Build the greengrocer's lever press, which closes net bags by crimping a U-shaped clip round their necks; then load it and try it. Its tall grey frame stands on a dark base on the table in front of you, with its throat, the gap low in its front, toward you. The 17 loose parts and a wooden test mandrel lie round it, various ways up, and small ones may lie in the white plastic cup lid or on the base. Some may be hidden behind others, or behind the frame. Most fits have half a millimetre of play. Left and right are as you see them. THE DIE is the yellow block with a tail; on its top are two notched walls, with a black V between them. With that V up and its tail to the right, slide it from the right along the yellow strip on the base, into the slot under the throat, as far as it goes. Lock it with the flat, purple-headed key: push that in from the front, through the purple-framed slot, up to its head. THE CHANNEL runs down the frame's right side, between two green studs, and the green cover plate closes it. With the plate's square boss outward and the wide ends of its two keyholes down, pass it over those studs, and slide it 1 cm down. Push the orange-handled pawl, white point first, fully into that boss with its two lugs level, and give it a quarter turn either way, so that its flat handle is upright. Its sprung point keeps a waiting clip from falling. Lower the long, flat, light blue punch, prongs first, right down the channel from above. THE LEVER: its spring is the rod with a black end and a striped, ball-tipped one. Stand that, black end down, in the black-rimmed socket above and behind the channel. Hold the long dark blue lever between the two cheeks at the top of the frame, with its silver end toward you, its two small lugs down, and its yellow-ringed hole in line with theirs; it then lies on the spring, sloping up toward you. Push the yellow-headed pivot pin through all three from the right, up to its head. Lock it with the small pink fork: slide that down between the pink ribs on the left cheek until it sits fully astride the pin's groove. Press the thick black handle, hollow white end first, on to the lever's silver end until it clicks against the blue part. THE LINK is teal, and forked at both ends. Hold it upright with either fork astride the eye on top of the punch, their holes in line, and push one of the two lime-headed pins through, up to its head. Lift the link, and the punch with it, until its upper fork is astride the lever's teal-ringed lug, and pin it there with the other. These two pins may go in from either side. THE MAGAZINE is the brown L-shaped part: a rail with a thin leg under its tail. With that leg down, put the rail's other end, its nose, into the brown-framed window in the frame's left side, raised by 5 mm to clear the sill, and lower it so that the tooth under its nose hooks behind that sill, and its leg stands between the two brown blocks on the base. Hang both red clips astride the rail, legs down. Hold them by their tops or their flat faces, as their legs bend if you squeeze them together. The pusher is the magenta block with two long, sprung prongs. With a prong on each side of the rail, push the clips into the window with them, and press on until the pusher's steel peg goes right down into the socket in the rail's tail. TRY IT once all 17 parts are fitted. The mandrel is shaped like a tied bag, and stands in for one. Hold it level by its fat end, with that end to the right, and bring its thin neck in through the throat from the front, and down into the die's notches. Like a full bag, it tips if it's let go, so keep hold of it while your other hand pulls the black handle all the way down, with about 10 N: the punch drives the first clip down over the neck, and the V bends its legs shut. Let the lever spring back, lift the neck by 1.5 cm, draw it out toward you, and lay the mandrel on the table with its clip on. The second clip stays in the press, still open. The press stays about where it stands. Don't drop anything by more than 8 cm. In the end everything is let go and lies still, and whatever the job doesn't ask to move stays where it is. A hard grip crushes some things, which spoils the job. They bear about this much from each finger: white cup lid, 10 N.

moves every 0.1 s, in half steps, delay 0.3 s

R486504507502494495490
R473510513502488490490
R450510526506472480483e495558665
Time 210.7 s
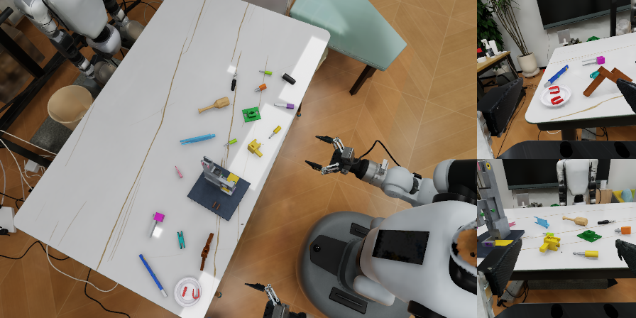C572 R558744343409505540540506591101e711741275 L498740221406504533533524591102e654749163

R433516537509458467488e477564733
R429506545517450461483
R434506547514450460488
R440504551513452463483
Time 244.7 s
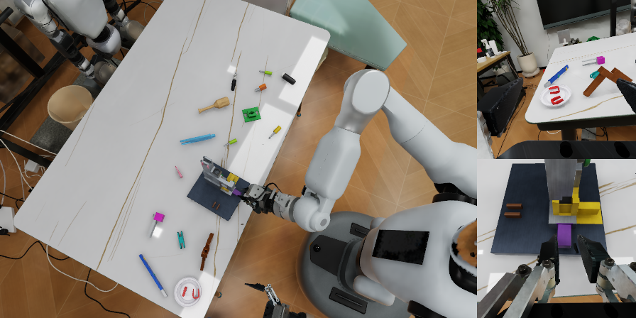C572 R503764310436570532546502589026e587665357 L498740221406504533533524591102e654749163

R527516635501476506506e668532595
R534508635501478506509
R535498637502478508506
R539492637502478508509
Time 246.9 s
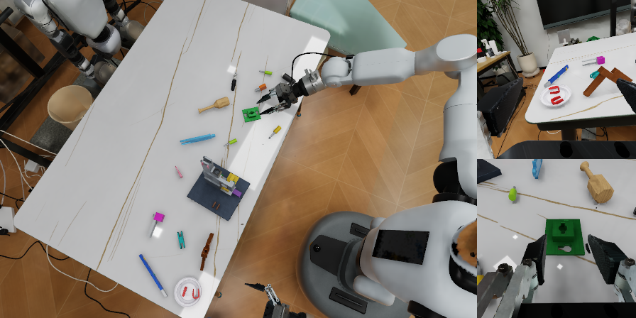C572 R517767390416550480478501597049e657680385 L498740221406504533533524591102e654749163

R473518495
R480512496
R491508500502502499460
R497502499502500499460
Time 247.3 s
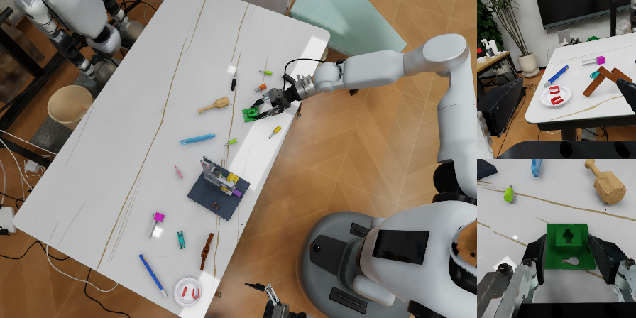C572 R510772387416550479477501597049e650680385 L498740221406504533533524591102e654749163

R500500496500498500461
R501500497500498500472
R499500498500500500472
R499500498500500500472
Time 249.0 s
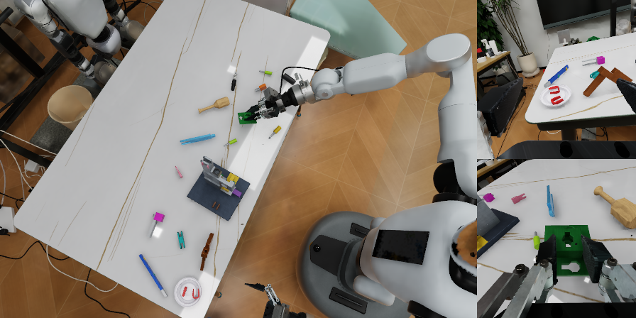C572 R503759371409535477493541591029e651682385 L498740221406504533533524591102e654749163

R491492398425524510490
R487470400429524510490
R487460400429524510490
R480448399438520510490e475574490
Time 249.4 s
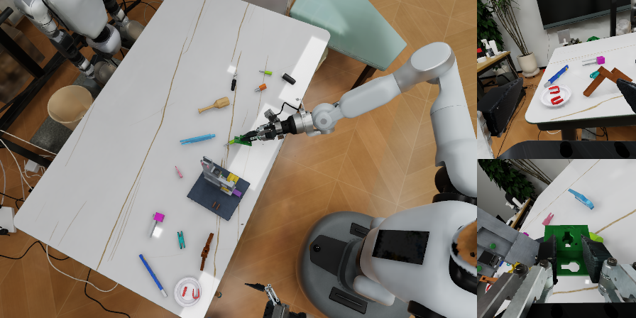C572 R500758351403516482503583556029e646692385 L498740221406504533533524591102e654749163

R475450401445516506490e473586484
R471462416456514506490
R468470420465510506490
R476488445481506502490e481578474
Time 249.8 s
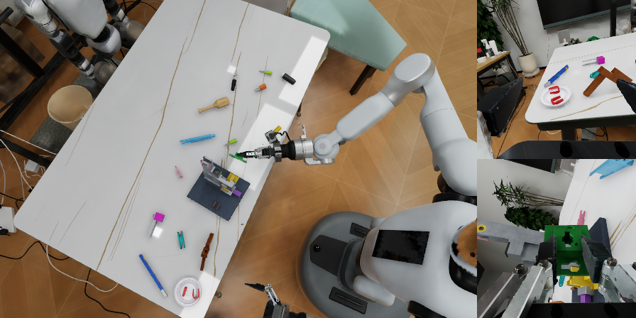C572 R495750332400505494504599513029e639704383 L498740221406504533533524591102e654749163

R485498469494502501490
R492502493
hold
hold
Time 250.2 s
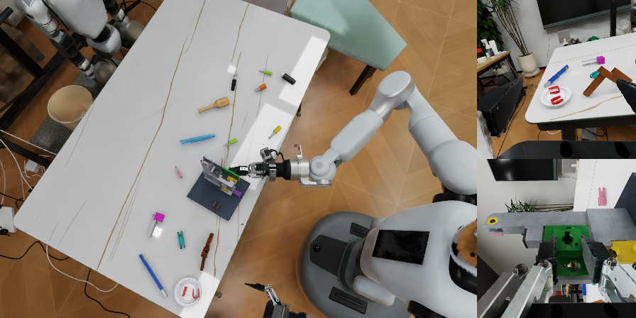C572 R490746319400502498502600498029e633717379 L498740221406504533533524591102e654749163

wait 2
R501498502
R499496498502502499490
R497496495
R496494487e507534488
R497498490e515540486
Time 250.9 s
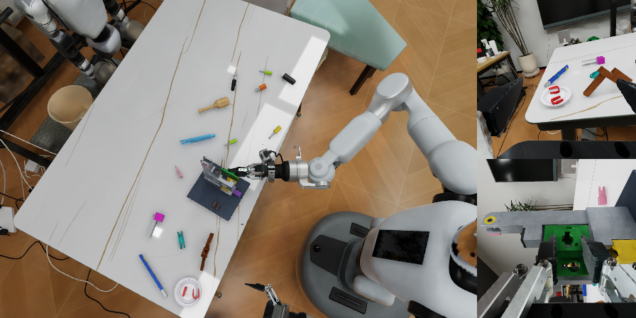C572 R490746320400502499502600498029e633720378 L498740221406504533533524591102e654749163

R499502494
R499500494
R501500493e510528489
R503500492e515534486
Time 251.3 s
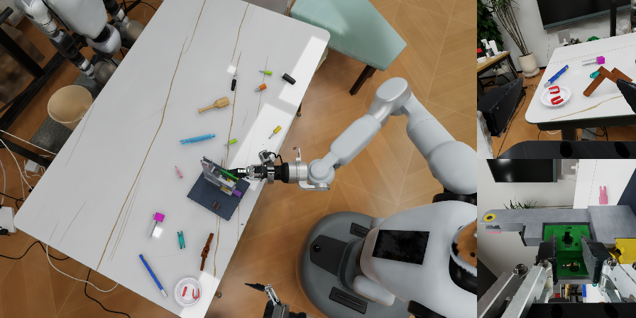C572 R489745318400502499502600499029e634724377 L498740221406504533533524591102e654749163

R505502491
R500496491
R497494490
R497494490e510532484
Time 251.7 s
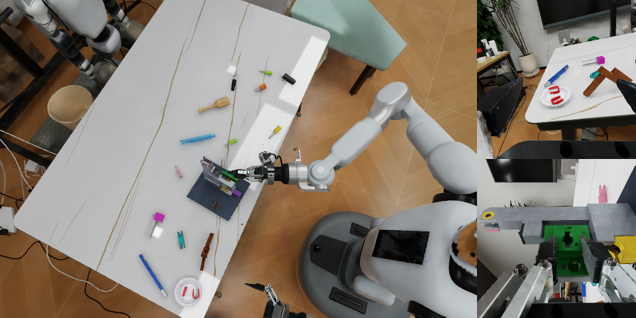C572 R489745318400502500502600499029e636728375 L498740221406504533533524591102e654749163

R496494491e515540480
R497500493
R497502493
R500502491
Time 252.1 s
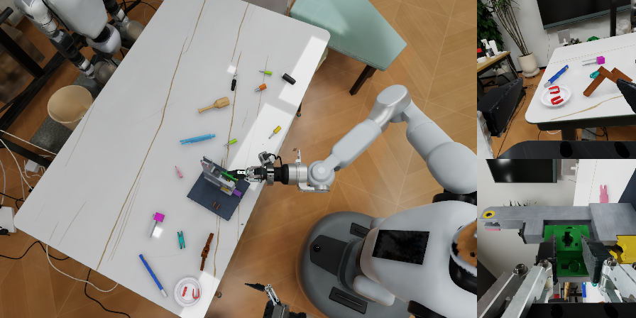C572 R489745317400502500502600499029e637731374 L498740221406504533533524591102e654749163

R500502491e510526484
R500500491e511530481
R498500492
R498500492
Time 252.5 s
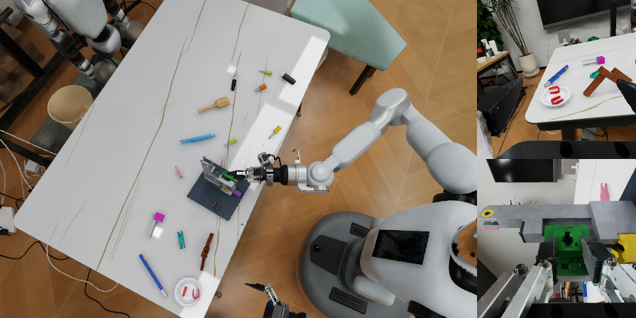C572 R488745316400502500502600499029e638734372 L498740221406504533533524591102e654749163

R498500492
R498500492
R498500492
R500500500
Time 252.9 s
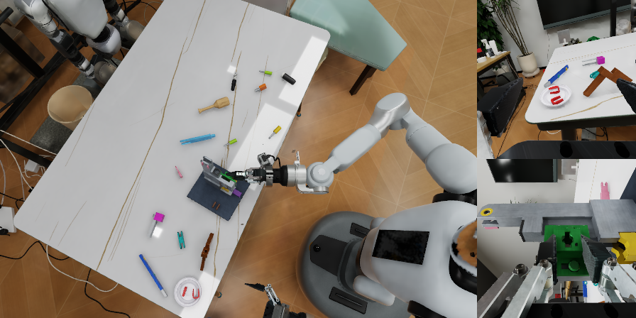C572 R488745316400502500502600499029e639737370 L498740221406504533533524591102e654749163

hold
hold
hold
hold
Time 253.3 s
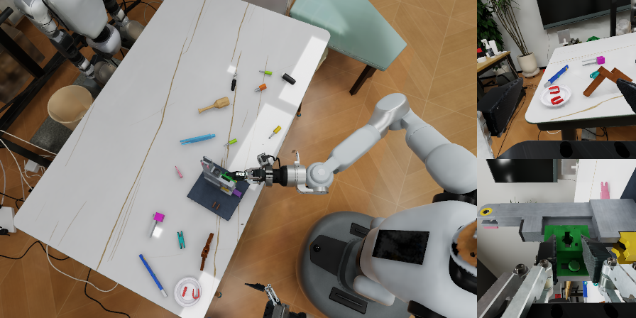C572 R488745316400502500502600499029e639737370 L498740221406504533533524591102e654749163

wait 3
R499502498
R500506500
R500508500501502502490
R500510500e512526483
R499512498e513530481
R500512500
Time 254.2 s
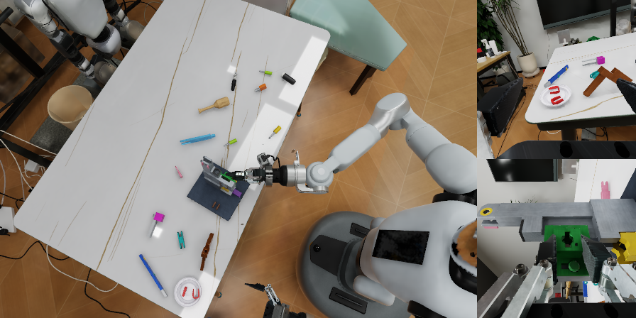C572 R488745316400501500501600499029e639738369 L498740221406504533533524591102e654749163

R500510500
R500510500
R499506498e509518487
Re509518487
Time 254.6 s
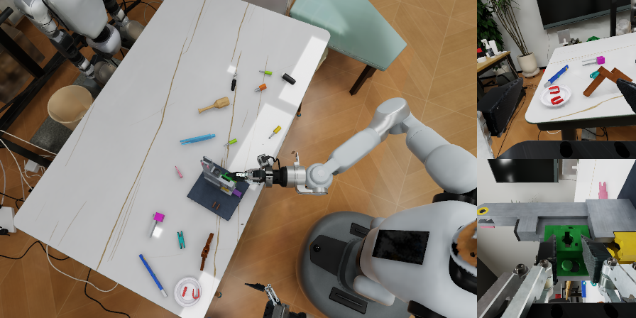C572 R488747316400501500501600499029e641741367 L498740221406504533533524591102e654749163

hold
hold
R500500500
hold
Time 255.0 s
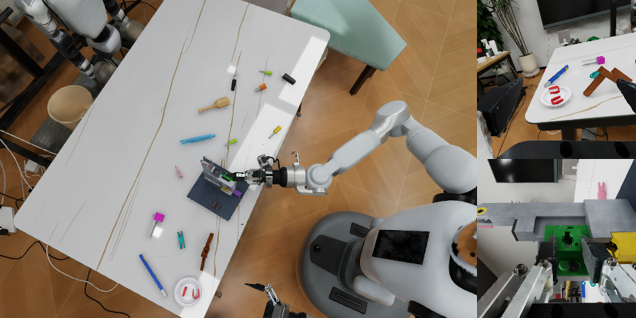C572 R488747316400501500501600499029e642743366 L498740221406504533533524591102e654749163

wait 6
R500500500500500500514
R500500500500500500509
R500500500500500500507
hold
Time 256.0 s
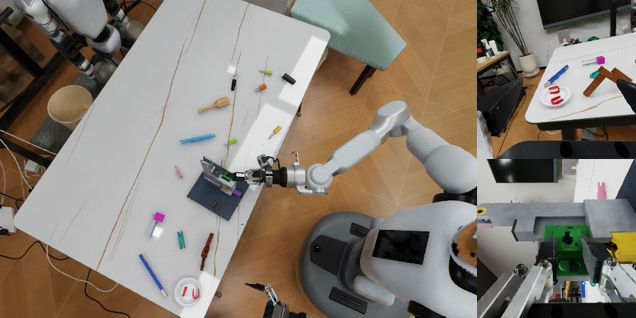C572 R488747316400501500501600499029e642743366 L498740221406504533533524591102e654749163

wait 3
R518500500
R536500501
R562504514513492498500
R582506523525486497500e594444535
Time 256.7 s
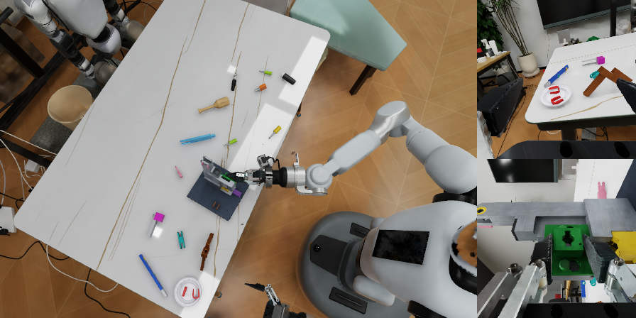C572 R489748315400501500501600499037e645741367 L498740221406504533533524591102e654749163

R579516567541478493500e609406547
R570522595548472490500
R552516635552476493500
R541518636548476493500
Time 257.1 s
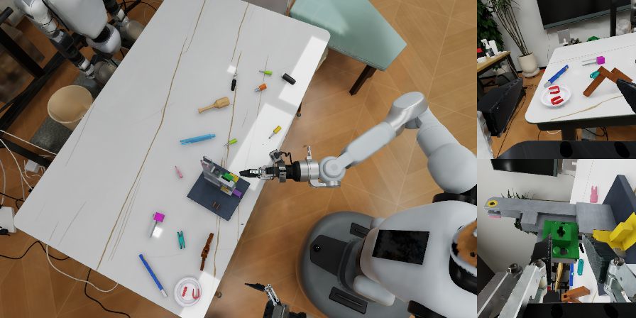C572 R505751323401506487504598521037e660726374 L498740221406504533533524591102e654749163

R534514644546478494500
R532512649546480494500
R530508650543480493500
R529504653543480493500
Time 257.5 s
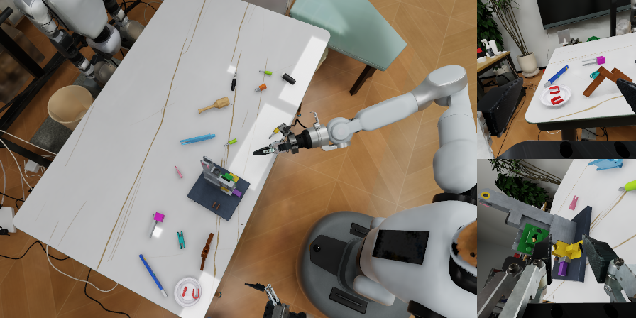C572 R514754345405517473501587550037e671708380 L498740221406504533533524591102e654749163

R528500655544482494500
R529500657544482494500e491514500
R532498655544480494500e481524502
R532496653544480494500
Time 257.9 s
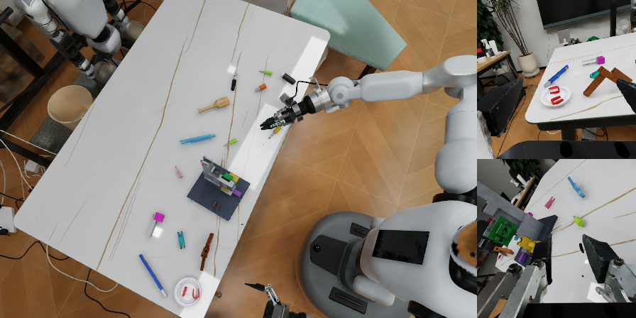C572 R521756371412532464494567574037e673700381 L498740221406504533533524591102e654749163

R533496648546480494500
R534492645546480494500
R533502628548476493500
R526508614552474493500
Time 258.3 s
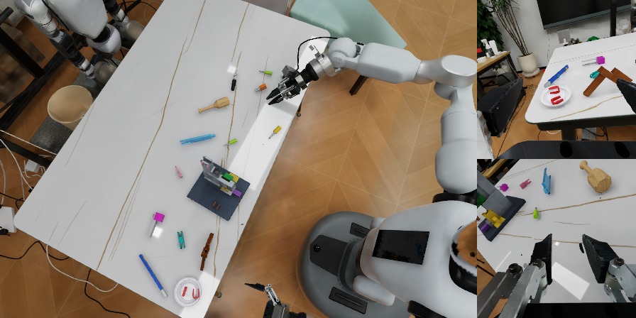C572 R529757402423552462479535591037e665704382 L498740221406504533533524591102e654749163

R503522570544478494500
R482532533536482496500
R476534501518488496500
R478520491
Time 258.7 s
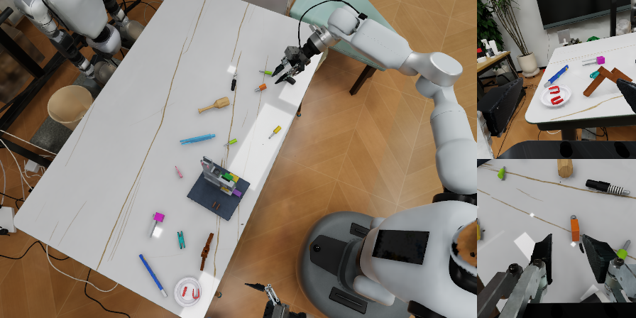C572 R533760421432566470465506593037e656705383 L498740221406504533533524591102e654749163

R490508498
hold
hold
hold
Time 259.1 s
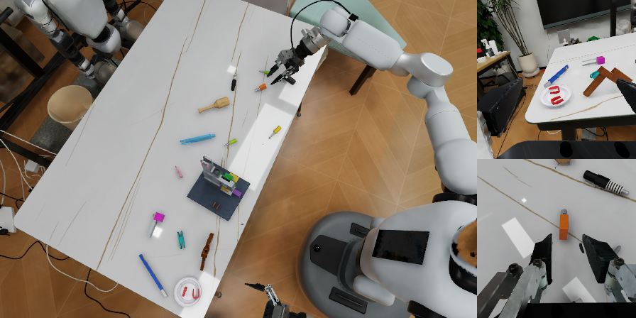C572 R530765420435570471460500592037e651706384 L498740221406504533533524591102e654749163

hold
R489514492500504500500
R481524483497508499500
R477528475497506499500
R473526480
R477520484
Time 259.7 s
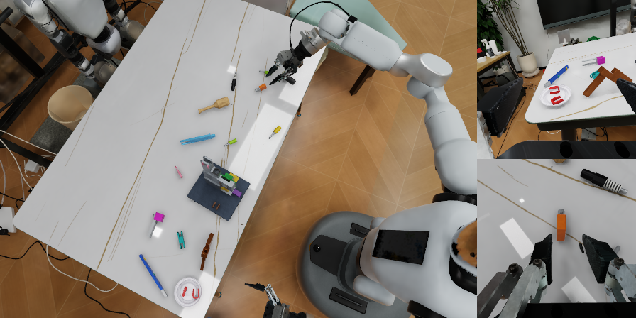C572 R528768419434570473463500593037e650707383 L498740221406504533533524591102e654749163

R482516491
R493508499500502500463
R498504501500500500463
R502500499498500501474
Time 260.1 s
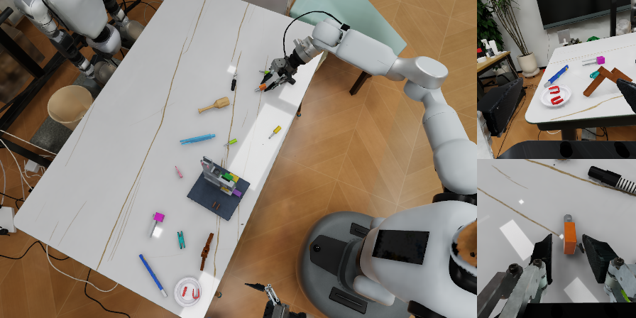C572 R523772416434570474464500593037e649709383 L498740221406504533533524591102e654749163

R500498500500500500489
R500498500500500500489
R501498502500500500489
R501500502
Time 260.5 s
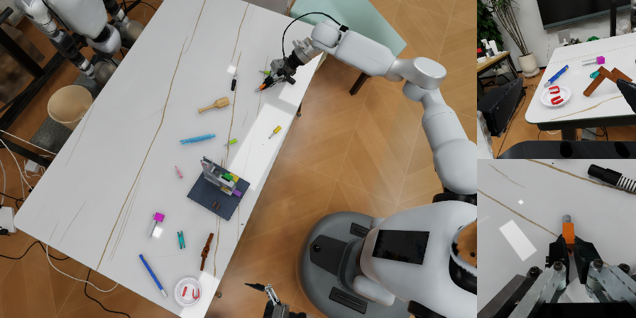C572 R523773416433570474464501593012e649710383 L498740221406504533533524591102e654749163

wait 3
R500482500
R500466500
R491440478512494512490
R483426455523486525490
R472448405533476537490
R462480370539470544490
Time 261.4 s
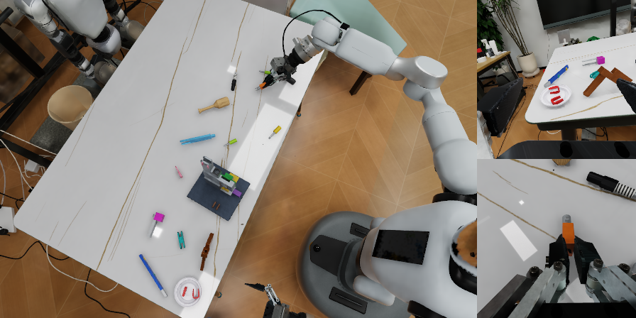C572 R522767416432569476464496593012e652708383 L498740221406504533533524591102e654749163

R466506346540466543490
R467508347543468544490
R476510354543468544490
R476506354542466546490e511532490
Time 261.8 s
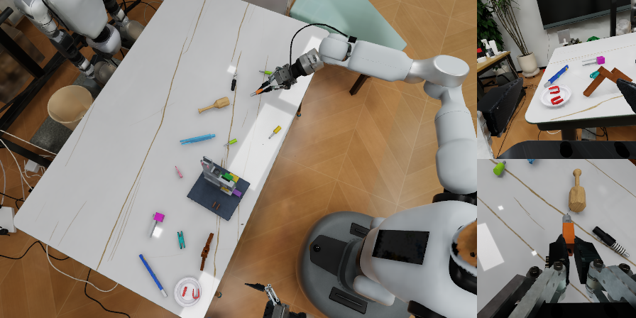C572 R514759393415549480455453576012e665706382 L498740221406504533533524591102e654749163

R478496362543468548490e501546488
R477484365541468549490
R473466371541470549490
R471456374540470547490
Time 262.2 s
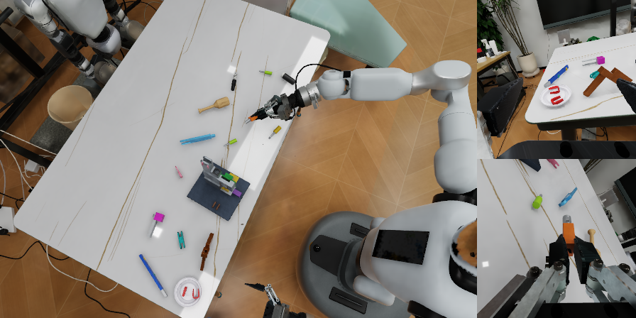C572 R508758365408526472464417543012e667711380 L498740221406504533533524591102e654749163

R466454379535474541490
R461452392531478536490
R463460409523482529490e457556481
R465476428517488521490e459552480
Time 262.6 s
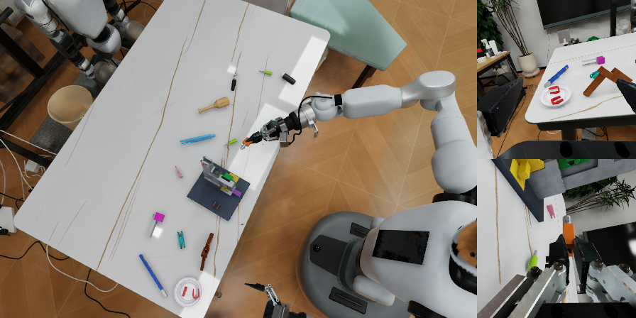C572 R502750340410507458488401510012e661721377 L498740221406504533533524591102e654749163

R475488457508496512490
R481494474
R489496487
R497498493
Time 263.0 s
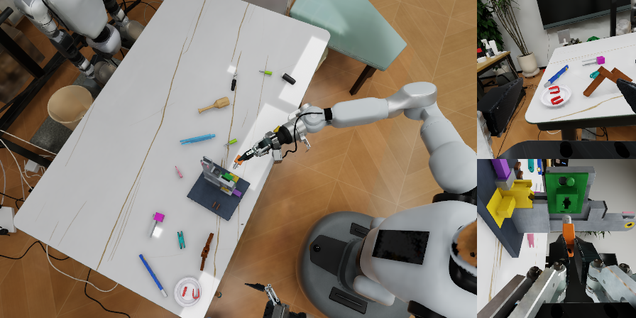C572 R497746327413501452499400499012e655729375 L498740221406504533533524591102e654749163

hold
hold
R501500497
R498502492498502501490
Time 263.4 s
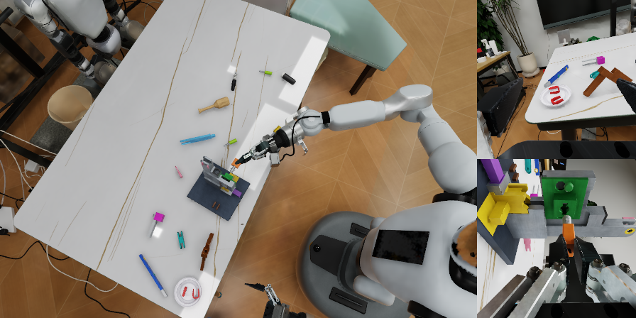C572 R495745325412500452500400499012e653731374 L498740221406504533533524591102e654749163

R497504488
R496504482496500502490
R498502487
R499504489
R500504491
R501502488
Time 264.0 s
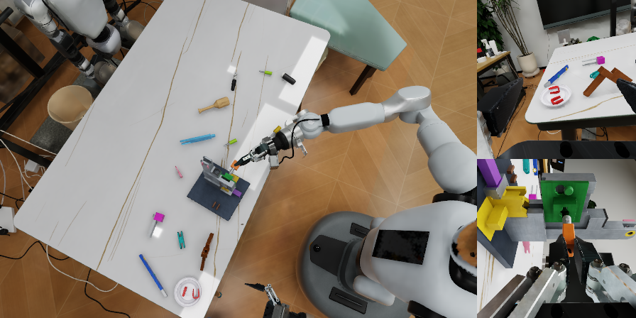C572 R495746323412499453501400501012e652732373 L498740221406504533533524591102e654749163

R502502490
R502502490
R502500490
R502498490
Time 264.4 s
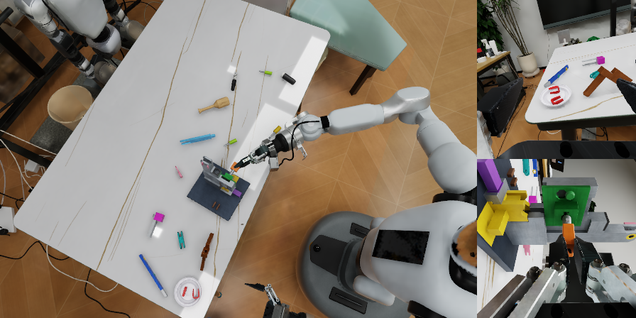C572 R495746322412498453501400501012e652732373 L498740221406504533533524591102e654749163

R498498492
R498496492
R496498491
R497500493
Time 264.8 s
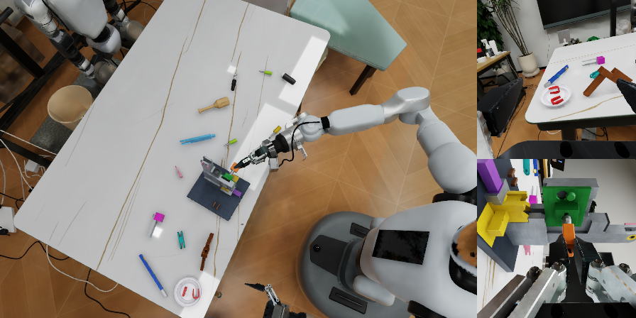C572 R494746322412499453501400500012e652732373 L498740221406504533533524591102e654749163

R498502492
R501502493
R501500493
R500498491
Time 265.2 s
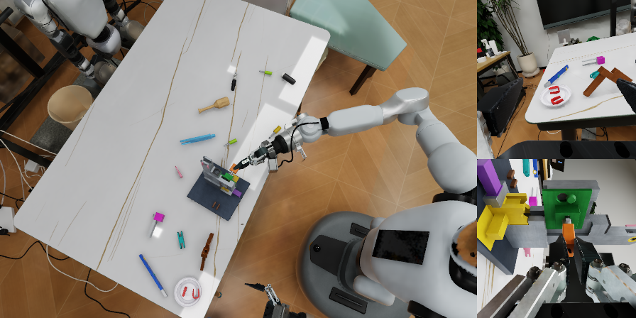C572 R494746321412499453501400501012e652733373 L498740221406504533533524591102e654749163

R497498490
R496498491
R495498494
R496498495
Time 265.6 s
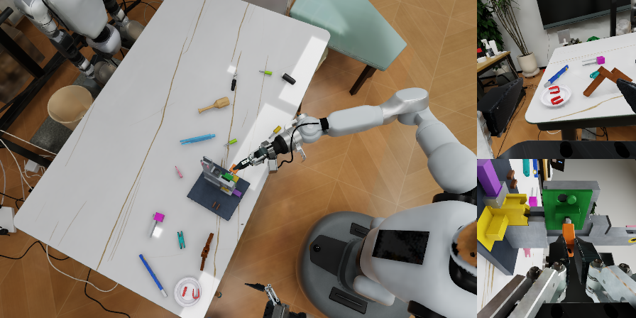C572 R494746320412499453501400501012e651733373 L498740221406504533533524591102e654749163

R496500495
R497500495
R497500495
R497500495
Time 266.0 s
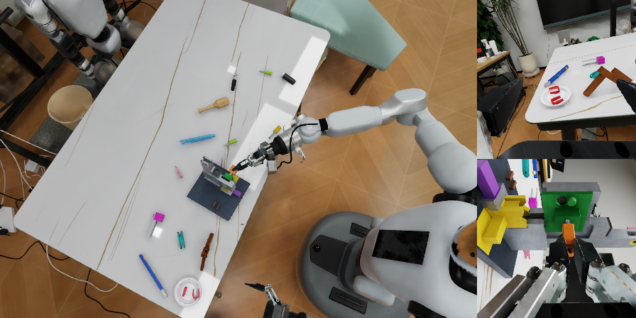C572 R493746319412499453501400501012e650734372 L498740221406504533533524591102e654749163

R496500491
R498500492
R498498492
R497498495
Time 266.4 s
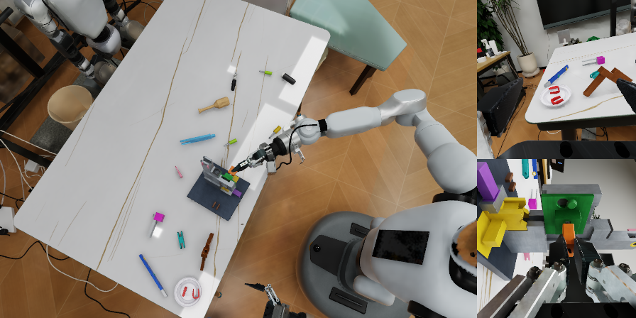C572 R492746318412499453501400501012e650734372 L498740221406504533533524591102e654749163

R497500495
R499500494
R500498496
R500500496
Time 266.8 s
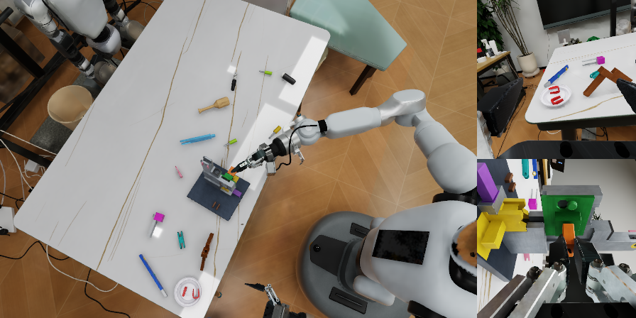C572 R492746318412499453501400501012e650734372 L498740221406504533533524591102e654749163

R500500500
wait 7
R500500500493500486490
R500500500484500472490
R503500501482500467490
R504500503482500467490
R504498505483500468490
R502498504483500468490
R502500504484500468490
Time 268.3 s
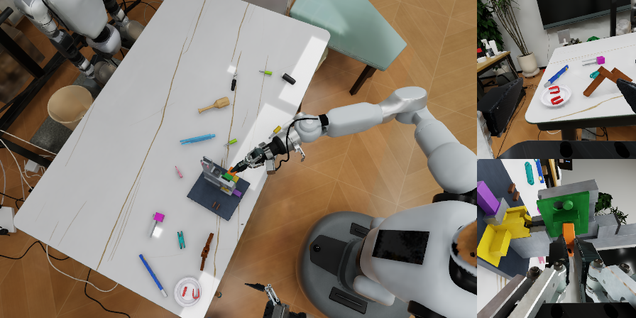C572 R492747318413512452478404515012e649731374 L498740221406504533533524591102e654749163

R500498500484500468490
R498498501482502467490
R497498499482500467490e474504497
R497498499481500469490e471506496
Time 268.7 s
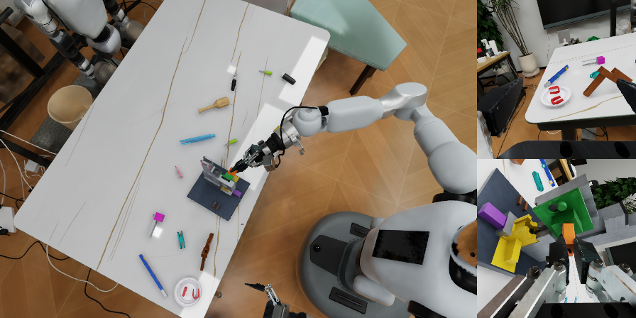C572 R492747318419528449453417529012e645729375 L498740221406504533533524591102e654749163

R498498501481502469490
R499500503480500467490
R500498504480500467490
R500500504482500467490
